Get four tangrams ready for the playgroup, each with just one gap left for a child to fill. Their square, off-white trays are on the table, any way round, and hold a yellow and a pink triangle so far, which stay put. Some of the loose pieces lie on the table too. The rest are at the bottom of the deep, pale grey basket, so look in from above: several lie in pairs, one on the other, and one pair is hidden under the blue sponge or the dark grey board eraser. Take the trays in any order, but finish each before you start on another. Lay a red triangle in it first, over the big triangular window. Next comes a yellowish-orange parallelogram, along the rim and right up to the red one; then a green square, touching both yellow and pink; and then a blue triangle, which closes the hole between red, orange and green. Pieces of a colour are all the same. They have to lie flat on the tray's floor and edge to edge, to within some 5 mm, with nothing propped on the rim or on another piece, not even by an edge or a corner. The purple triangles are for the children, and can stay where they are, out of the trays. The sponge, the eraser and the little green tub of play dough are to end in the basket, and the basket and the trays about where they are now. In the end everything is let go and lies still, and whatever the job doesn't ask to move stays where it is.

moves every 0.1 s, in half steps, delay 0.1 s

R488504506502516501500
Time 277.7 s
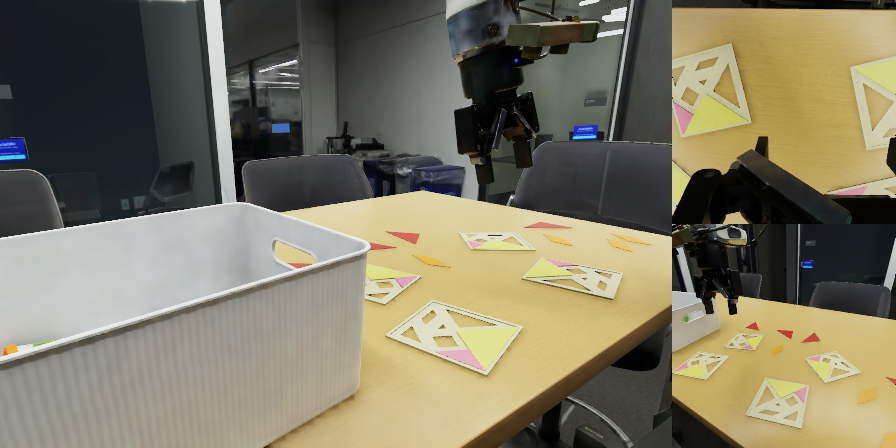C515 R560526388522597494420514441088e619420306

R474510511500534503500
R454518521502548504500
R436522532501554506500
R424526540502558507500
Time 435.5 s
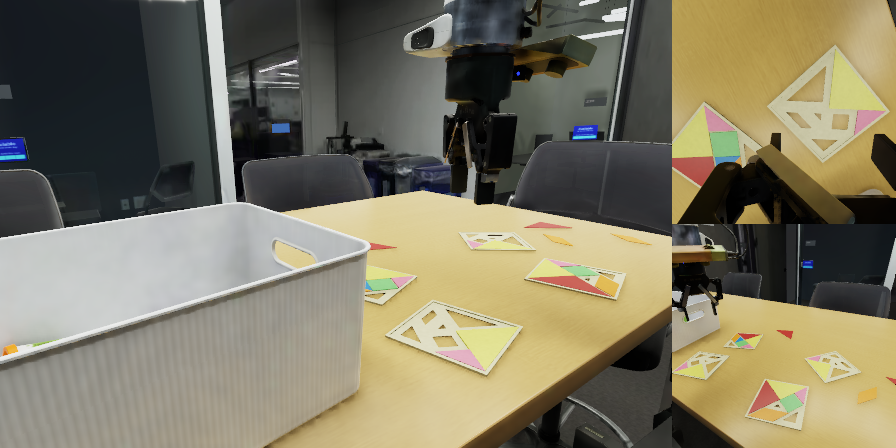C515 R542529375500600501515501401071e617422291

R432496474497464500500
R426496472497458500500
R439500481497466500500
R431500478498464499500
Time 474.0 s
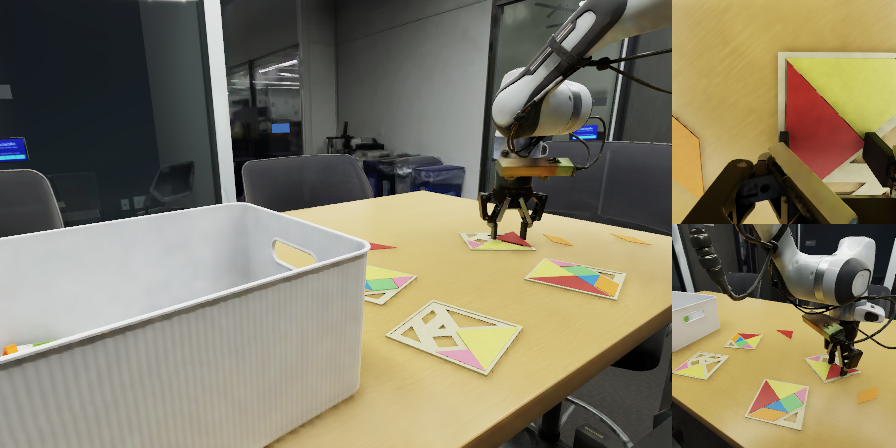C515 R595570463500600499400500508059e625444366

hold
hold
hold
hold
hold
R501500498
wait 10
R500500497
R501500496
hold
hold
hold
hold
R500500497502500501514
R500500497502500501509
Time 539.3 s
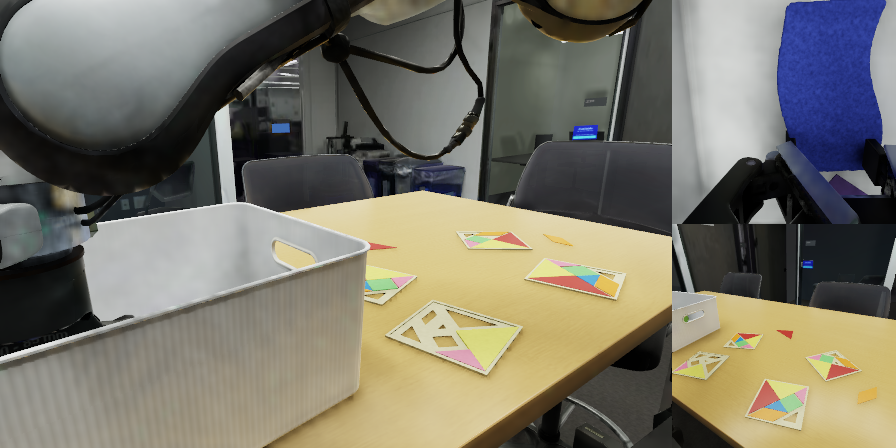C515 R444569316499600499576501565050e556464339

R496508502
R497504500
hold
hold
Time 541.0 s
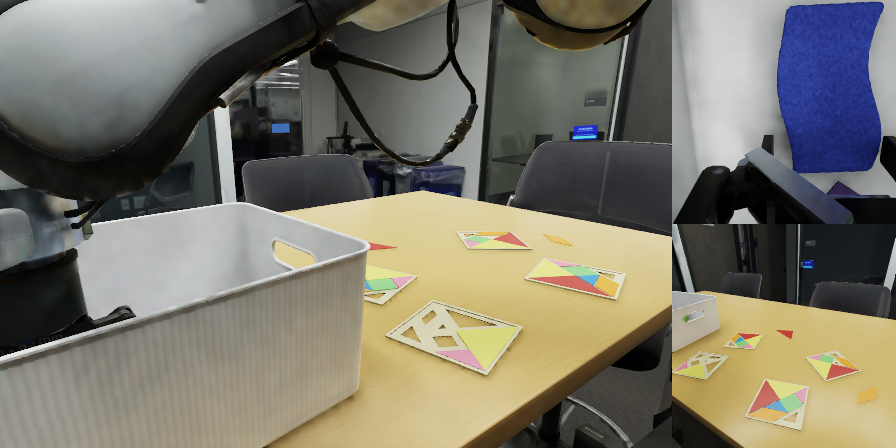C515 R443569317500600500577500564081e555466338

R514432505
R516452502
R517474498
R516488495494498498500
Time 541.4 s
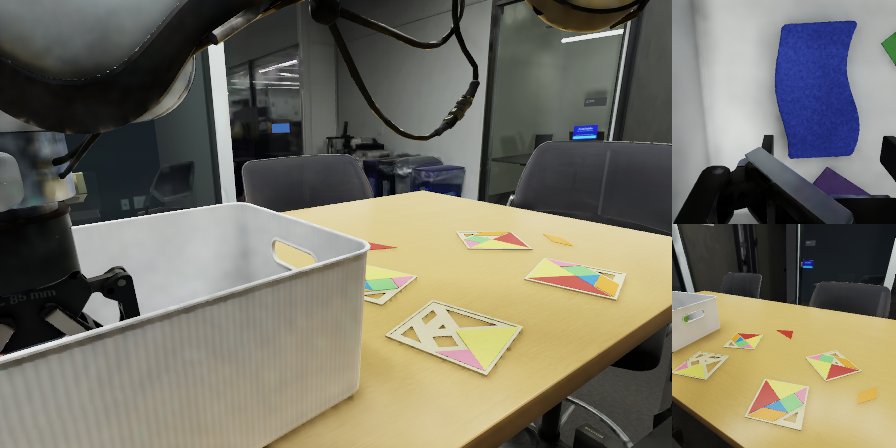C515 R442560318499600502577499564081e557462337

R516494492494498498500
R516494492494498498500
R515494494494498498500
R512494497
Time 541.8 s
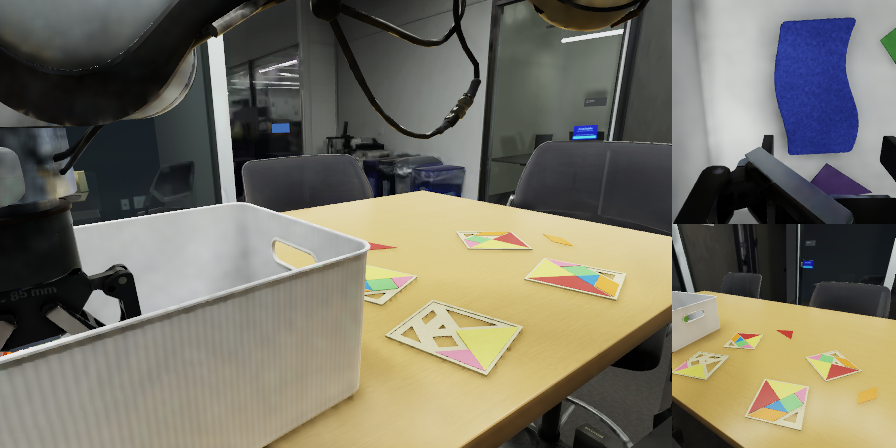C515 R443560318500600501577500564081e557462337

R510494500
R506496499
R503496500
hold
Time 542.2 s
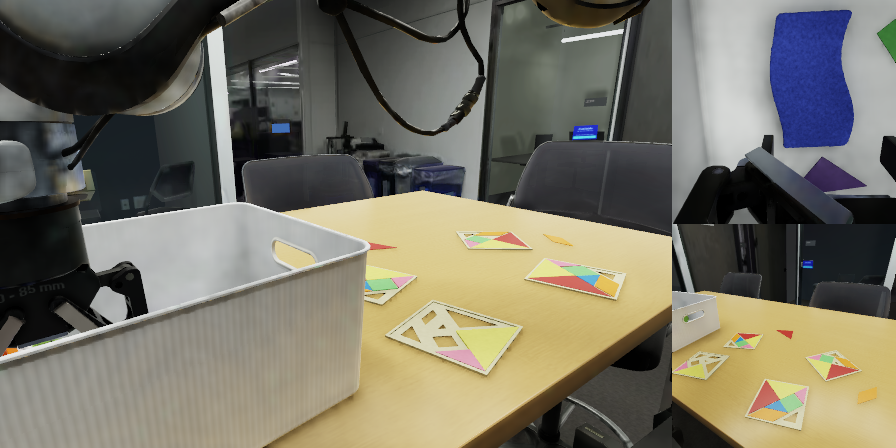C515 R444559318500600499577500564081e558461338

hold
hold
hold
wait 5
R510500517500484500470
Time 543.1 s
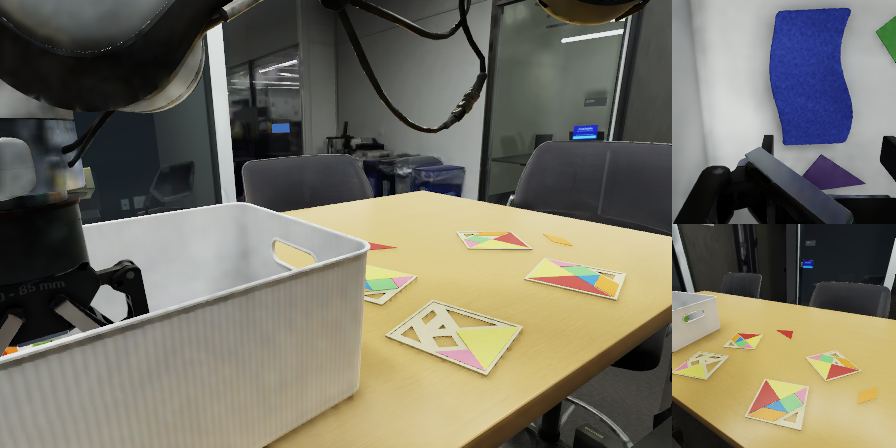C515 R444559317500600499576500565081e558460338

R522500537500466500470
R541498559500456500473
R553496573500454500482
R550494566502462501491
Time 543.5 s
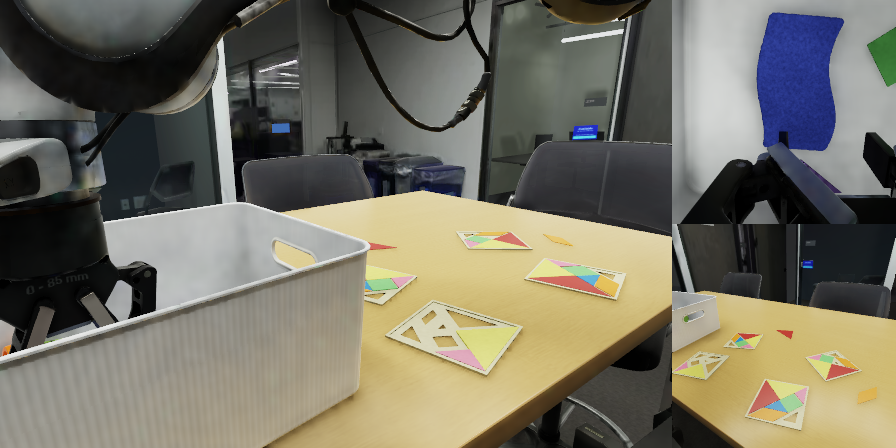C515 R447560323501600499566500575056e560459341

R552498564502460504500
R553500563502458504500
R547502553504462505500
R546508558504460505500
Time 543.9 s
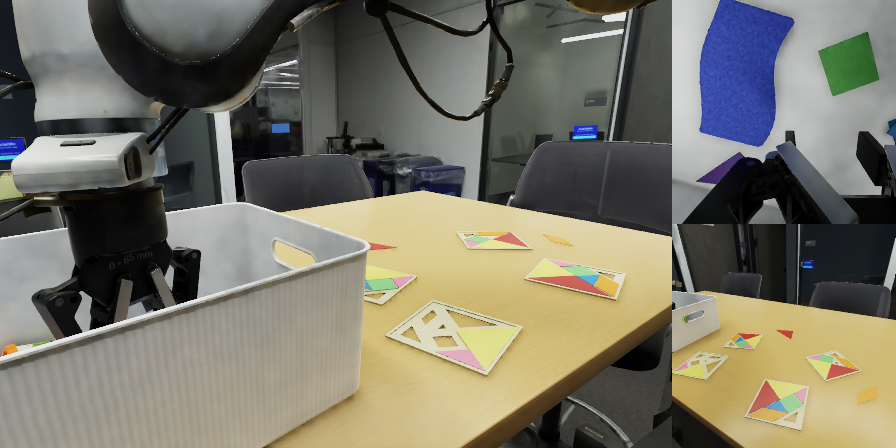C515 R455560334502600498550501586051e567456347

R543512555504460505500
R540514553504462505500
R527510538504472505500
R519514527504482505500
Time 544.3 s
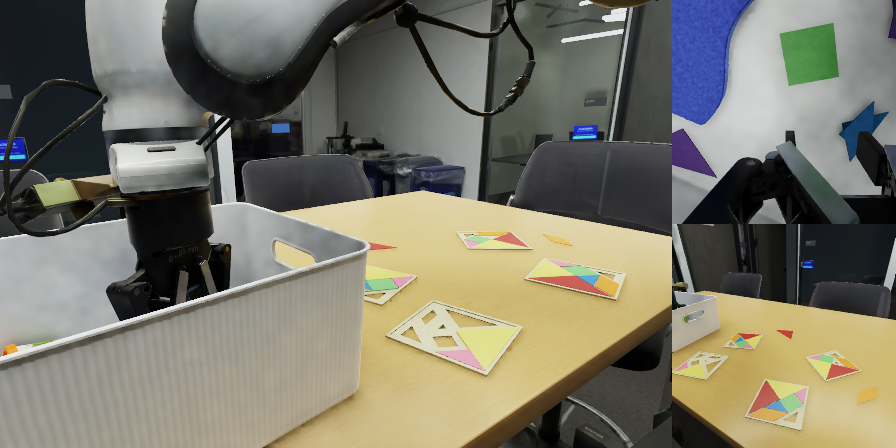C515 R462562342503600497534502594051e572454352

R511518518505490506500e517508528
R508520513506494505500e514514528
R503520510504496505500
R497520508
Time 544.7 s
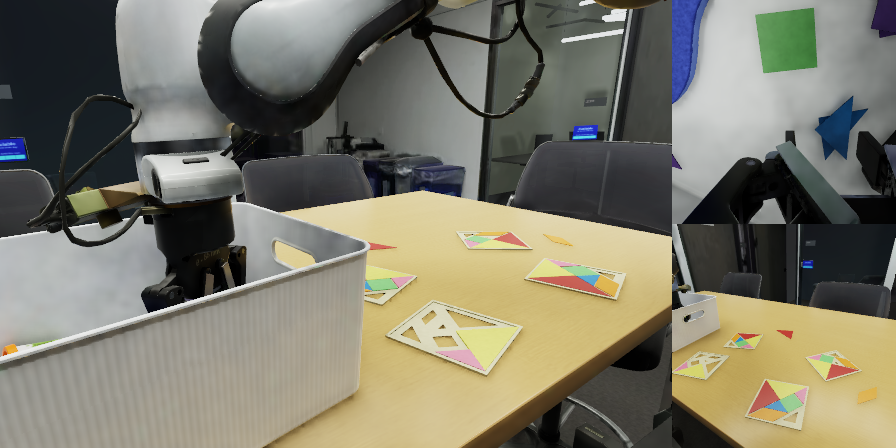C515 R466564346503600500529499596051e575454355

R492522504
R490522503498502506500
R490522503498502506500
R489520504500502507500e505530534
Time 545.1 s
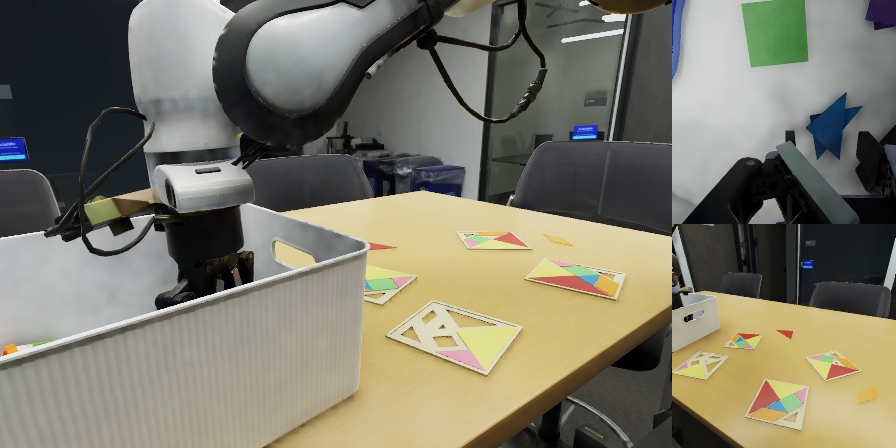C515 R467566348503600500528499596051e576454356

R488516503500502507500e504528531
R484512498500502507500
R484508495498504506500
R482504494499504504500
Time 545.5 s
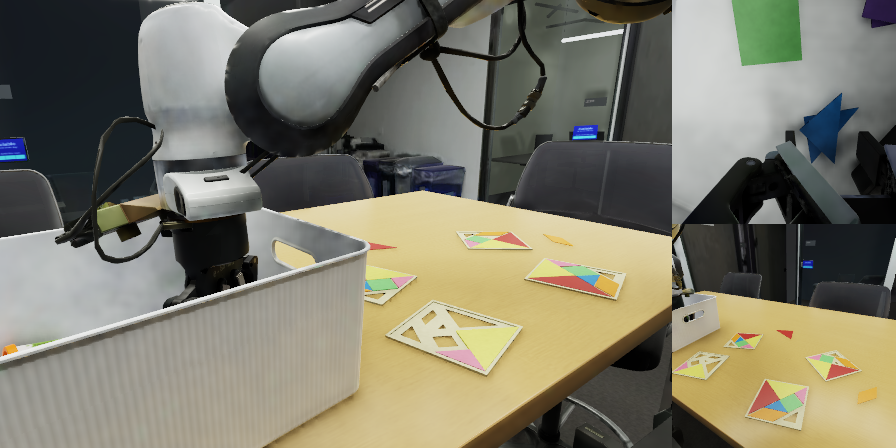C515 R468568349502600500527499596051e577456358

R482502494499504504500
R484502495501504506500
R485504496
R488504499
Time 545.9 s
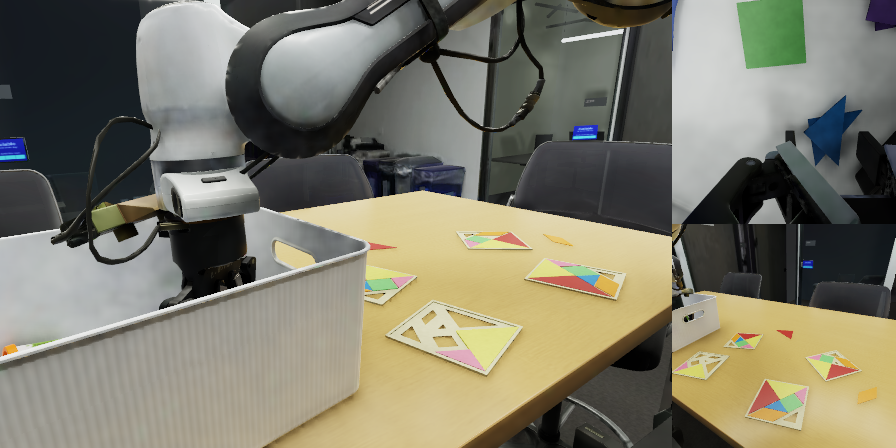C515 R467568348501600500528499596051e577457359

R492504501
R493502502
R494500501
R497498500
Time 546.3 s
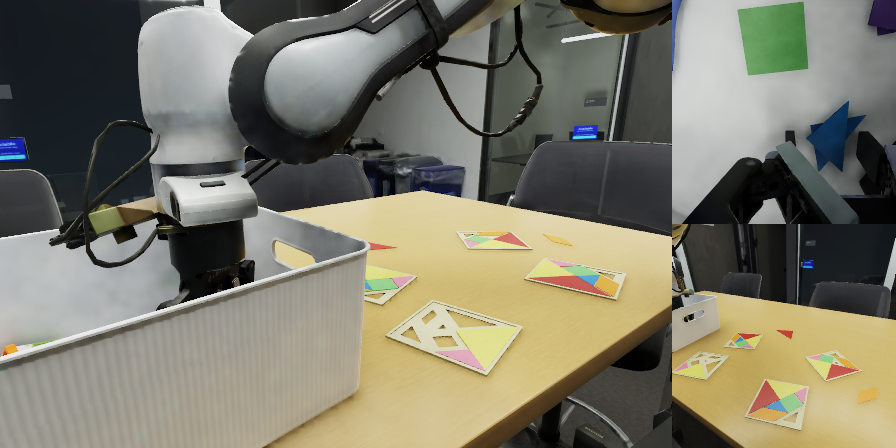C515 R467569348500600500529500596051e577458360

hold
hold
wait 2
R500500500501500498460
R500500500501500498460
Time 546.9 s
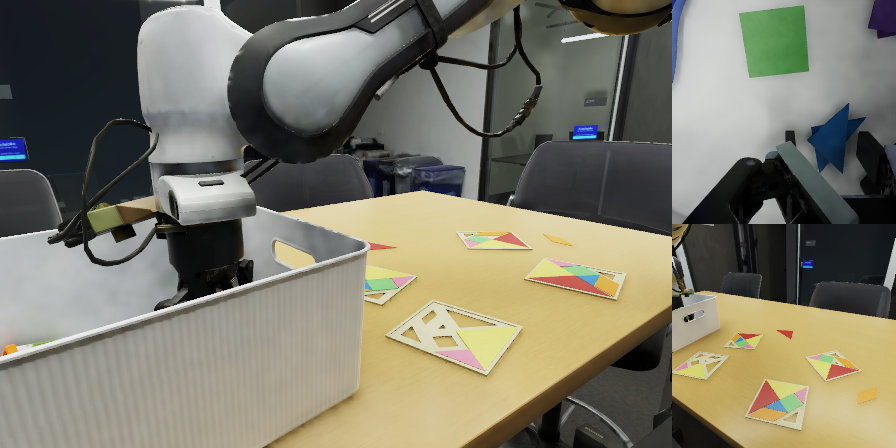C515 R466569348500600499529501596050e577458360

R500500500501500498460
R500500500501500498462
R500500500501500498471
R500500500501500498473
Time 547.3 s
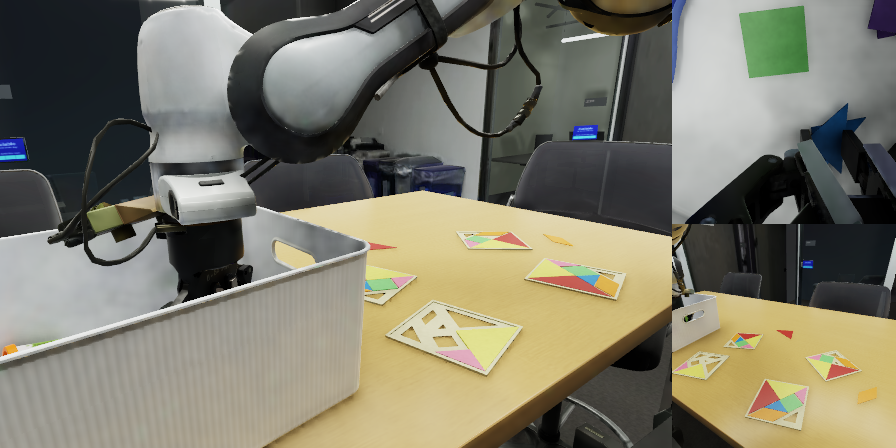C515 R466569348500600499529501596028e577458360

R502500501501500498473
R502500501501500498473
R503500502
R502500504
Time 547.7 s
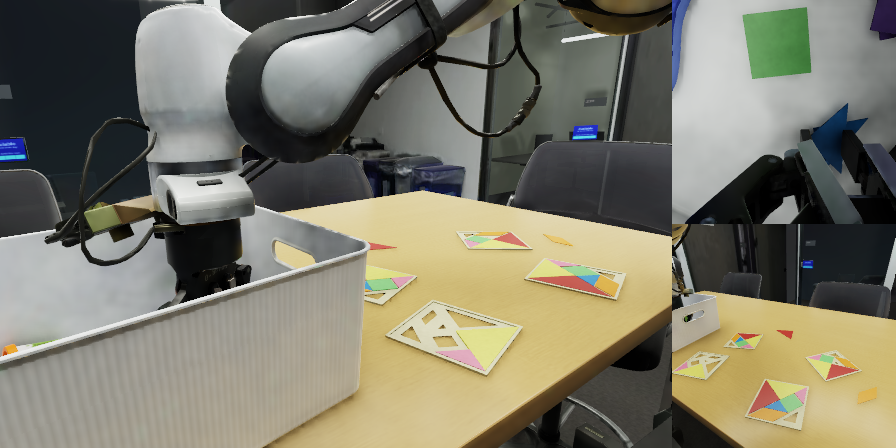C515 R466569348500600500529500596028e576458360

R502500504
hold
hold
hold
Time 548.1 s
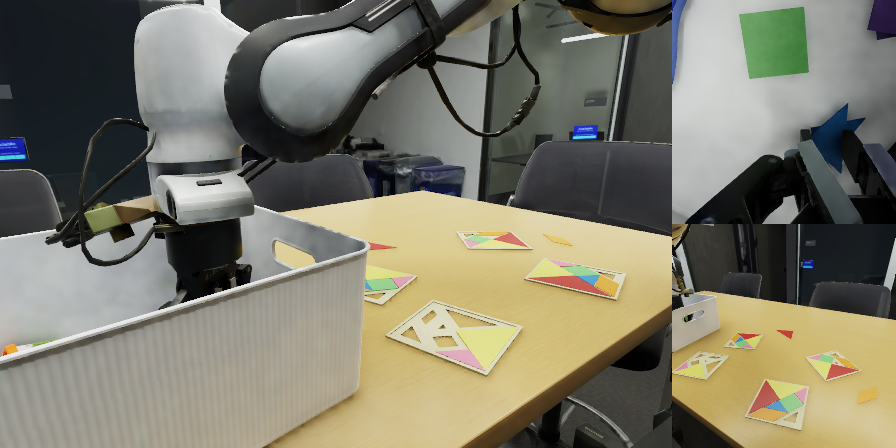C515 R466569348500600500529500596028e576458360

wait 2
R501476498
R501454498
R503434500498516499490
R505418496497534500490
R508412499497546500490
R514412501500552500490
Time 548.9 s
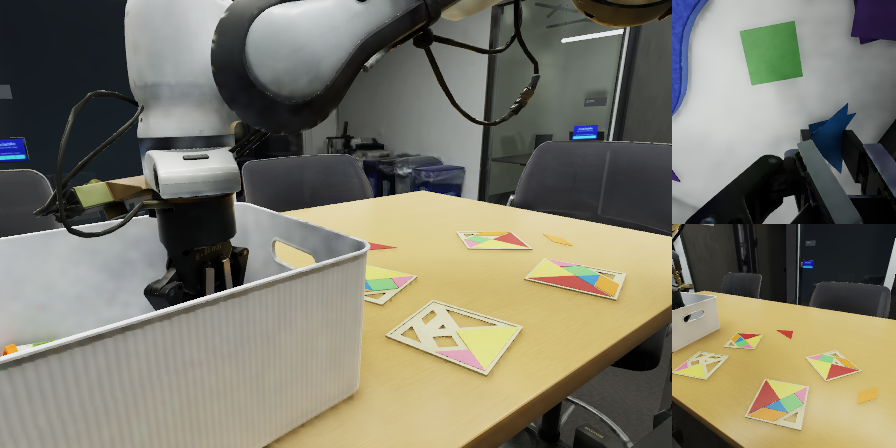C515 R464563348500600500535500594028e577456359

R519414502500554500490
R520418503498556499490
R522422504498558499490
R522426507498558499490
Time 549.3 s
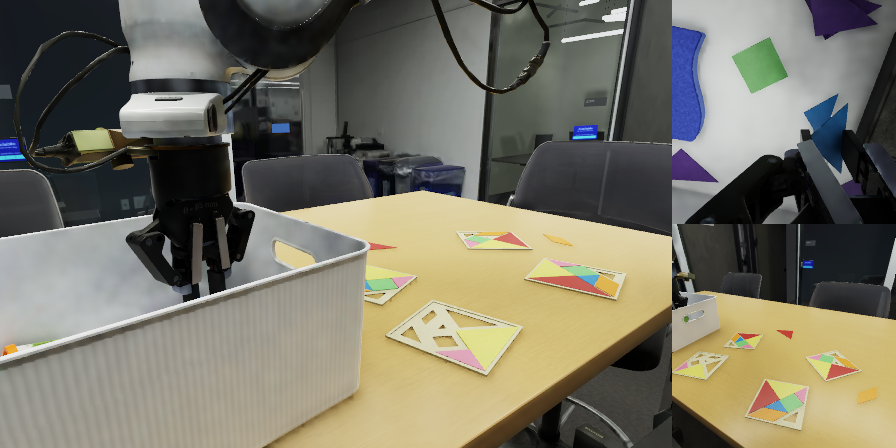C515 R464550349500600500562500579028e579449354

R524430508498558499490
R527432508498558499490
R527434511498558499490
R529436512498558499490
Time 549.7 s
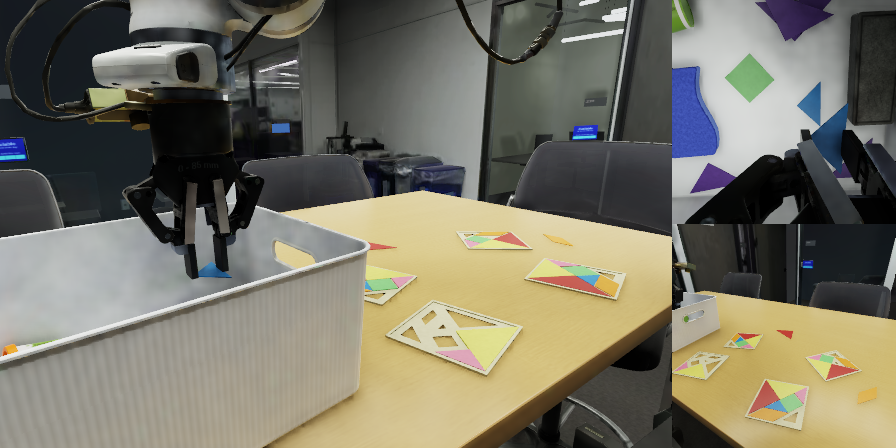C515 R465541350500600500580500560028e582445351

R530440513498556499490
R532444517500556500490
R535450519500558500490
R539454522500558500490
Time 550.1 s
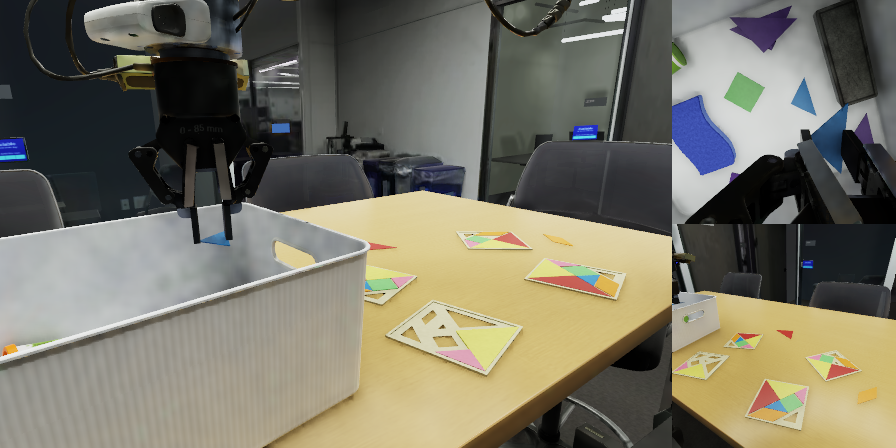C515 R467532352500600500595500532028e585440347

R543460525498558499490
R548466529500558497490
R543480523500542497490
R535492514501524498490
